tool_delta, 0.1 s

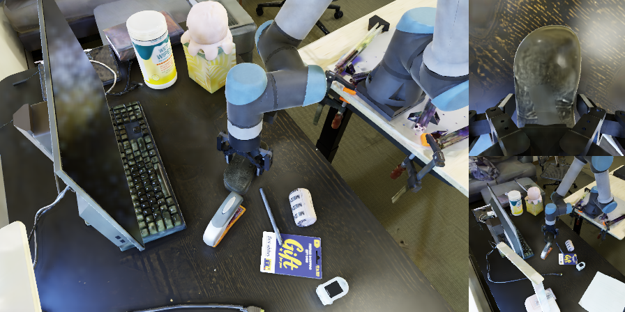R 15 688 443, 0 100 0, 89 0 -46, 78. Camera 718, -1 82 57, 100 2 0

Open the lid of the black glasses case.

R500500487500500500501
